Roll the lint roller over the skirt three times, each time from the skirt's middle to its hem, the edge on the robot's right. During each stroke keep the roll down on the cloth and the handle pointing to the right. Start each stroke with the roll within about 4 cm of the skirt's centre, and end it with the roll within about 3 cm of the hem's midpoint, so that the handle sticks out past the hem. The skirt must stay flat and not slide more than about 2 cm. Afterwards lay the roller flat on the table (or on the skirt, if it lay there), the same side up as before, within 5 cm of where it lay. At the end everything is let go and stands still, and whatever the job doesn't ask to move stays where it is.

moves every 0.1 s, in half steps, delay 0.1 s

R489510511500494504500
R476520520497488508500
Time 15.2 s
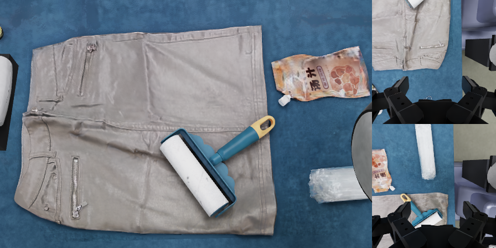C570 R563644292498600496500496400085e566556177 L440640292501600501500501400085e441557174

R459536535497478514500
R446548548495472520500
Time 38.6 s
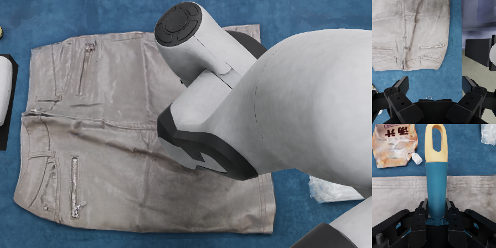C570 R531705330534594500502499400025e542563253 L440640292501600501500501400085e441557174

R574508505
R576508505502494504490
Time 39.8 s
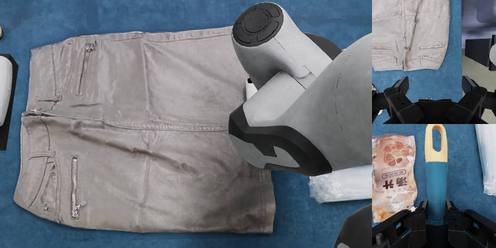C570 R556705330538593500502500400025e549561253 L440640292501600501500501400085e441557174

R522510506500494502490
R522510506
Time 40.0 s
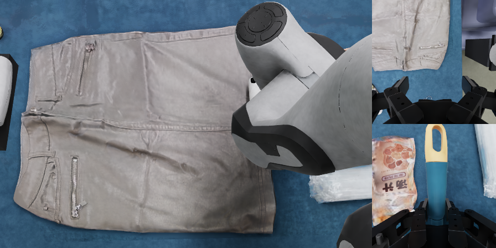C570 R558705331538593500502499400025e550561253 L440640292501600501500501400085e441557174

R516510505
R510512505
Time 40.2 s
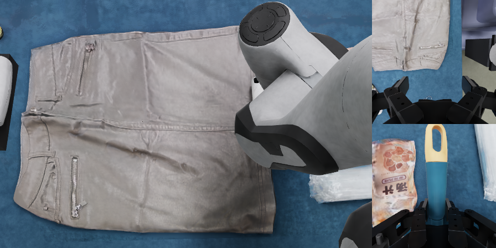C570 R559705331538592500502499400025e550561253 L440640292501600501500501400085e441557174

R506512504
R504512504
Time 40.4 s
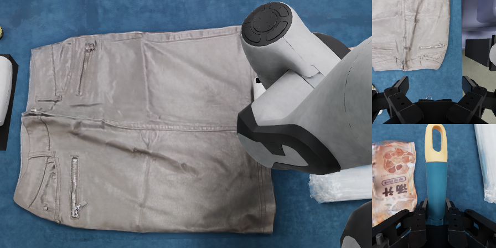C570 R559705331538592500502499400025e550561253 L440640292501600501500501400085e441557174

R502510504
R502510504
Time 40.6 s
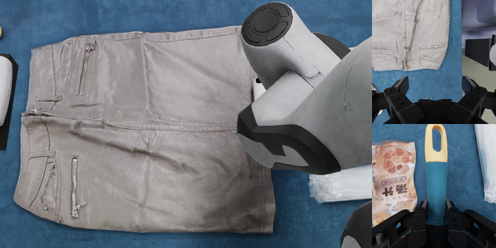C570 R559705331538592500502499400025e550561253 L440640292501600501500501400085e441557174

R504510504
R502508502
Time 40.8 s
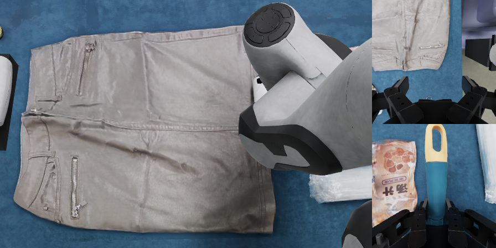C570 R560706331537593501503500400025e550561253 L440640292501600501500501400085e441557174

R500508502
R498506502
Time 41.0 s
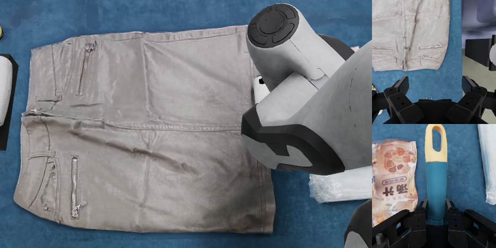C570 R560706331537593501504500400025e551561254 L440640292501600501500501400085e441557174

R496506502
R496506502
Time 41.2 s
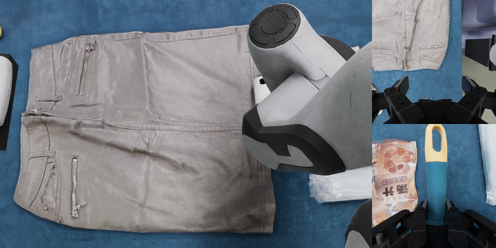C570 R560706331536593501504500400025e551561254 L440640292501600501500501400085e441557174

R498506502
R498504502
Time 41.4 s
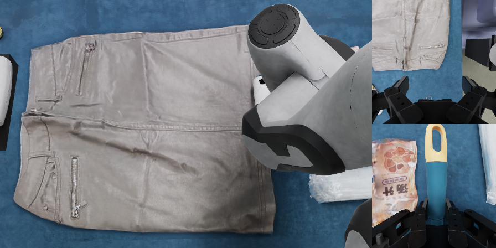C570 R560706331536593501504500400025e550561254 L440640292501600501500501400085e441557174

R500504502
hold
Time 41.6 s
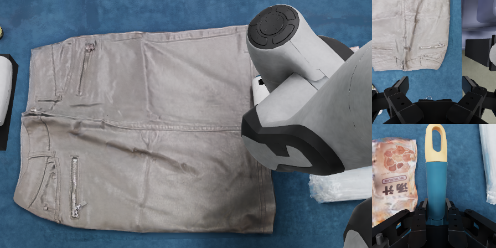C570 R560706331536593501505500400025e550561254 L440640292501600501500501400085e441557174

hold
hold
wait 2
